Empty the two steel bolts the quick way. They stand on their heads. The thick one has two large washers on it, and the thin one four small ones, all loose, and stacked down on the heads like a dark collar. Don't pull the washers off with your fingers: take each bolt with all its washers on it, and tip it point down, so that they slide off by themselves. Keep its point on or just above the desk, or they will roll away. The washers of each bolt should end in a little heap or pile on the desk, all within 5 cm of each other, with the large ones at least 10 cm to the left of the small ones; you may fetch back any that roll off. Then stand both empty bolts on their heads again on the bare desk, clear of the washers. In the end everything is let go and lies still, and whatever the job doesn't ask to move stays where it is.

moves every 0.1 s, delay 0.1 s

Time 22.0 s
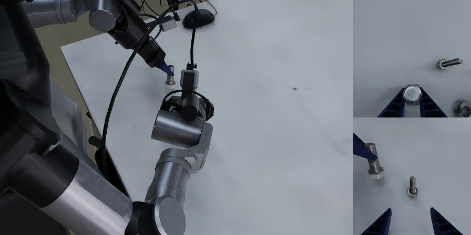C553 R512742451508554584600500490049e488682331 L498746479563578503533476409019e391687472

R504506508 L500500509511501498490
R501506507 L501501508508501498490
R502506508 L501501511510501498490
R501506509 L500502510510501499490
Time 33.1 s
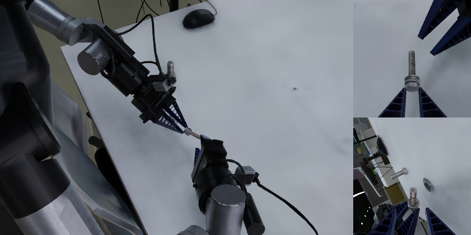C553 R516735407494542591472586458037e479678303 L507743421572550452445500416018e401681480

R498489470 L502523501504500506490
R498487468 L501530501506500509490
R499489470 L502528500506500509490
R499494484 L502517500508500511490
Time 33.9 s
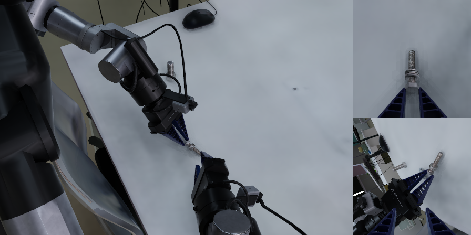C553 R515730394494542591473587458037e476674294 L508755421551579467446499416018e417683472

L506489497510501515490
L506490497511500515490
L507490497511500515490
L507492497510500514490
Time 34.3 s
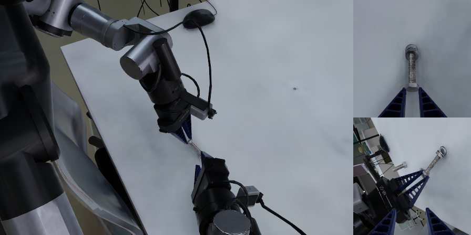C553 R515730394494542590473587458037e476674294 L509751419531593479445499416018e433678466

L507494500508500512490
L505495500507500510490
L504496500507500509490
L504496498506500508490
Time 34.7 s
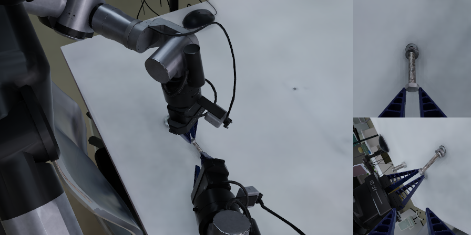C553 R515730394494542590472586458037e475674294 L511749418516598489445499416018e446671457

L504496500506500509490
L504497501506500508490e520480479
L503498501503500503490e512487490
L502500503
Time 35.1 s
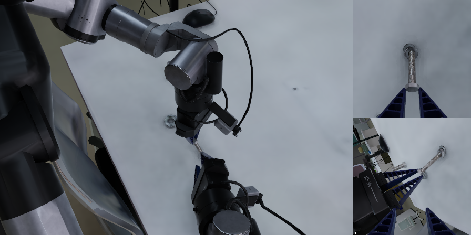C553 R515730394494542590472586458037e475674294 L513747418507600495445500416018e453666449

hold
hold
hold
L499497500
L498493501
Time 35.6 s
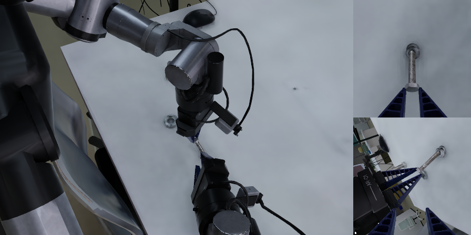C553 R515730394494542590472586458037e475674294 L513747418508600495445500416018e453665450

L497489503499500498490
L497486502497500496490
L496490502494500491490
L496494501492500487490e475509540
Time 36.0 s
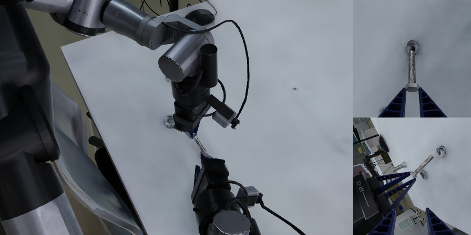C553 R515730394494542590472586458037e475674294 L512742419515599491446500416018e448666458

L494498501490501486490e468512540
L495498500490502485490
L495498500489500485490
L495497499489500484490
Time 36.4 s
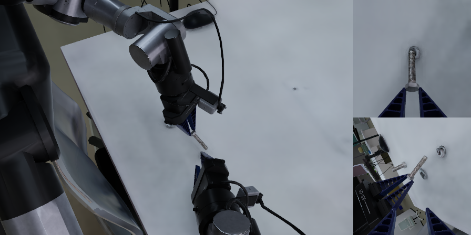C553 R515730394494542590472586458037e475674294 L511742420535591477445500416018e435672472

R500500501 L494498501489500484490
R500501503 L494499501489500485490
R500506514 L495498502490500485490
R500510525 L495498502490500485490
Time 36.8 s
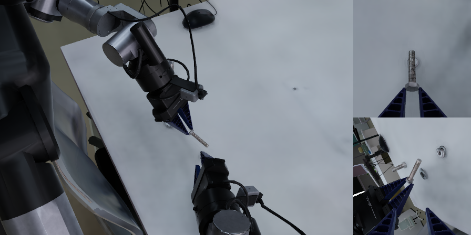C553 R515731396495542590472586458037e476675296 L510741420555576464445500416018e418677479

R500512532 L494499502491500486490
R501512532 L495500503492500488490
R501511528 L496499502494500491490
R500507516 L498501503497499495490
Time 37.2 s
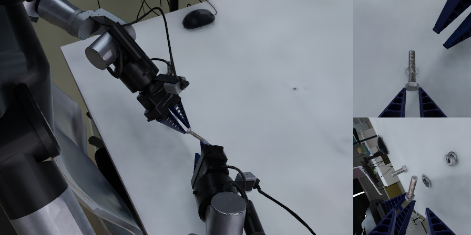C553 R515736408494542591472586458037e479679303 L508740420567560456445500416018e407679481

R501506513 L498501502497500496490
R501506514 L499500502497500495490
R500505515 L498501503498500496490
R500505511 L498501501498500497490
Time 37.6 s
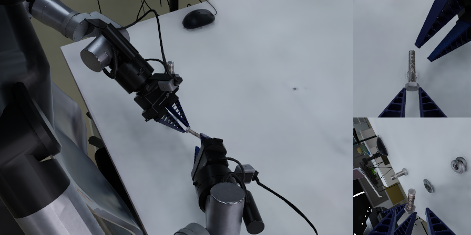C553 R516738413494542591472586458037e480681308 L507739420570554453445500416018e403679482

R500504509 L499501502498500497490
R500503507 L499502502499500497490
R500503507 L499502503
R500503507 L499501502499500498490
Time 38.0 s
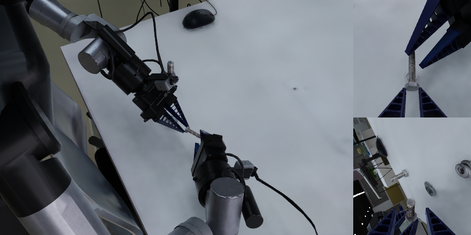C553 R516739416494542591472586458037e481682311 L507739421572550452445500416018e402679482

R500503507
R501503506 L499502502499500498490
R500502503
L499501502
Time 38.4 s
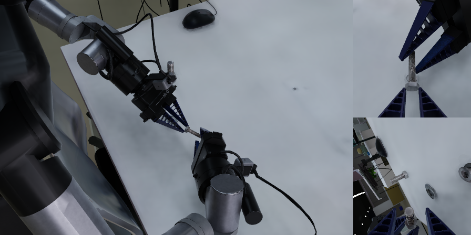C553 R516740418494542591472586458037e481683313 L507739421574547451445500416018e401679482

hold
hold
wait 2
R500500500500500500462
R500500500500500500462
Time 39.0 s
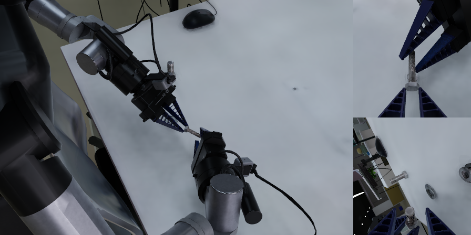C553 R516740418494542590472586458024e481683313 L507739421574547451445500416018e401679483

R500500500500500500476
R500500500500500500492
R500500500500500500492
R500500500500500500492
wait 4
L498500501500500500533
L497499502500500500533
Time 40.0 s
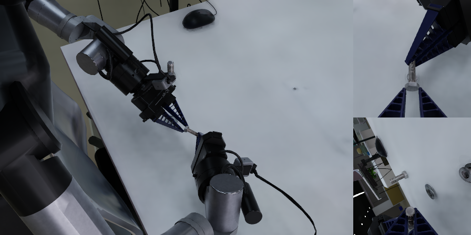C553 R516740418494542591472586458008e481683313 L507739421574547451445500416023e400678483

R501500500500500499492 L487496508500500500527
R502500500500500498492 L478493514500500500508
R504501500498498493492 L472490517
R507502501495497488492 L472486516
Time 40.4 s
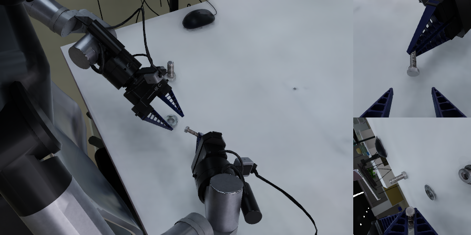C553 R516741418496544590477587456008e481682313 L499737427574547452445501417050e395674487

R505500502497498492492 L483490509
R505500503497497490492 L485490508
R508503501494496485492 L480485511
R510501502494496482492 L485491509
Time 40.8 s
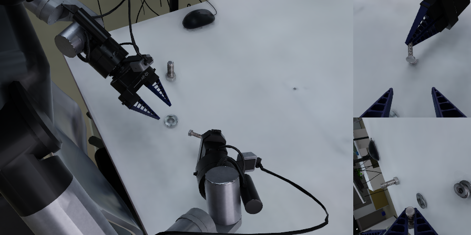C553 R520742418500551586494586449008e484680311 L491731432574547452445501417050e388668491

R509501503494496482492 L495497501
R509502502493496482492
R510500503493495482492
R509501503494495482492
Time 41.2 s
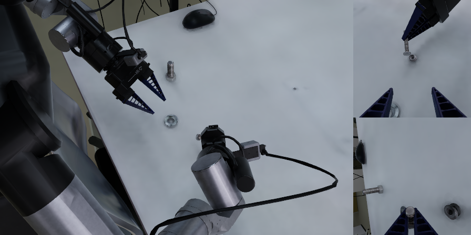C553 R524744418510558581519578441008e487677310 L490730432574547452445501417050e386665493

R509501503494495482492
R508502502493495483492
R509501503493496482492
R510501503494496482492e493509504
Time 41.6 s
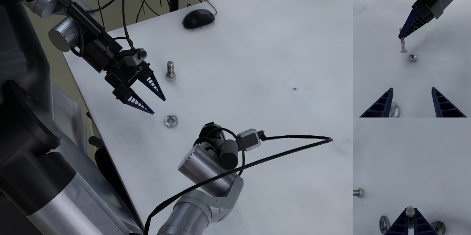C553 R530745418522562575542563435008e488676311 L490730432574547452445500416050e386665493

R508502504494495483492
R510502502493496483492
R510501502494496483492
R510501502494496483492
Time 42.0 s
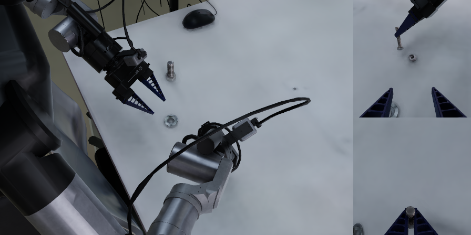C553 R533746419533562571561543434008e485680313 L490731432574547451445500416050e386665493

R511502501493497482492
R510502502494497483492
R509502502494496483492
R510503501494496483492
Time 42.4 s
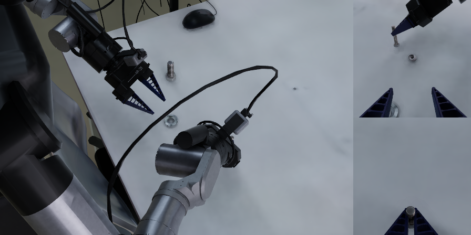C553 R538747419545559567573518435008e480684315 L490731432574547451445500416050e386666493

R509504501495497486492
R507503500496499491492
R504504500498500495492
R503505500
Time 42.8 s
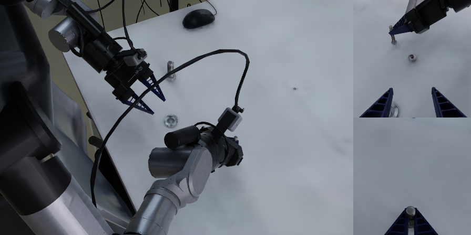C553 R540748420552555565577503436008e477687318 L490731432574547451445500416050e386666493

R502507499499500498492
R503505500499499497492
R502505500
R502503499
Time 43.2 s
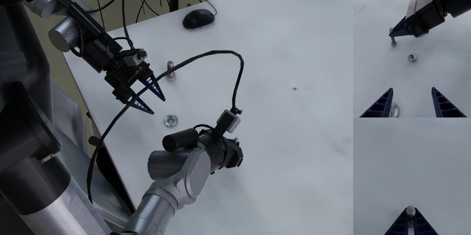C553 R541751419553555565577501437008e476688319 L490731432574547451445500416050e386666493

hold
hold
hold
R500499501500500499540
R499499500500500499540
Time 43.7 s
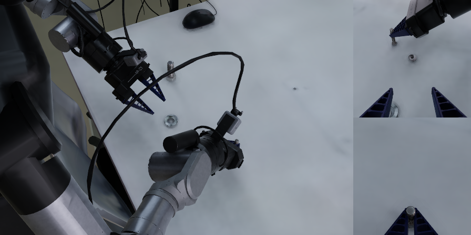C553 R541751420553554565578500437016e476688318 L490731432574547451445500416050e386666493

R494495493500500500533
R491489488500500500513
R486484481
R482481477
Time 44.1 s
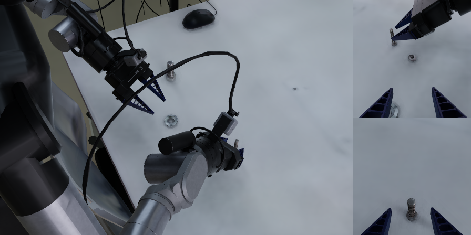C553 R538747415553554565578500437049e473687313 L490731432574547451445500416050e386666493

R480480475
R480479476
R488486486
R496495496
